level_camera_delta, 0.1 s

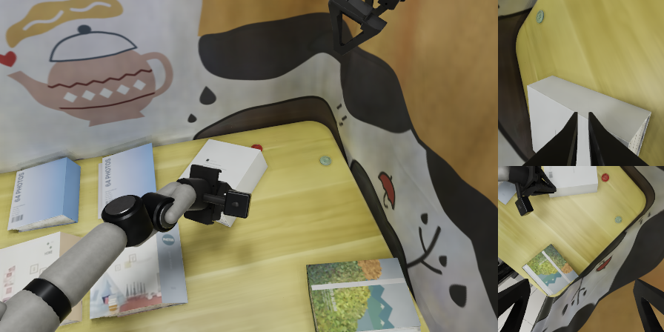R 141 327 489, -20 97 13, 55 0 83, 88. L -37 709 493, 58 66 47, -15 66 -74, 9. Camera 791, 0 78 62, 100 0 0

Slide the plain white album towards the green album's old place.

R500500500500500500501 L490499514496493499499
